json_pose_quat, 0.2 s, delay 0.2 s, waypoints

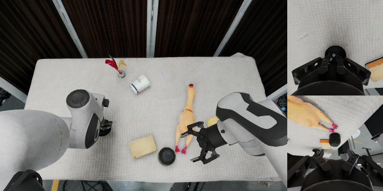R 333 -147 132, -29 65 -71, -91 -41 0, 85. L 409 229 32, 0 1 -100, -8 -100 -1, 22. Camera 203 9 885, 40 4 -91, 9 -100 0
{"right": {"position": [0.333, -0.147, 0.132], "rotation": [0.209, -0.776, 0.502, 0.320], "gripper": 0.085}, "left": {"position": [0.409, 0.229, 0.032], "rotation": [0.003, -0.999, 0.038, 0.000], "gripper": 0.022}}

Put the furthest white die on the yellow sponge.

{"right": {"position": [0.333, -0.146, 0.132], "rotation": [0.210, -0.772, 0.507, 0.322]}, "left": {"position": [0.411, 0.228, 0.026], "rotation": [0.001, -0.999, 0.039, 0.002], "gripper": 0.000}}
